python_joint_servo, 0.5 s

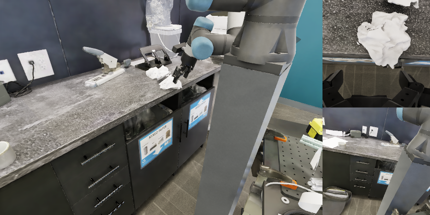R joints -234 -23 142 -223 -74 -53, 375 -168 78, 37 -2 -93, 1 -100 3, 85. Camera -123 526 422, 57 -63 -52, -74 -67 0
arm.servo_j([-4.087, -0.401, 2.480, -3.898, -1.283, -0.931])
arm.gripper.move(0.085)

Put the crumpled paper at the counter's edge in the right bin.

arm.servo_j([-4.265, -0.482, 2.515, -3.774, -1.128, -1.176])
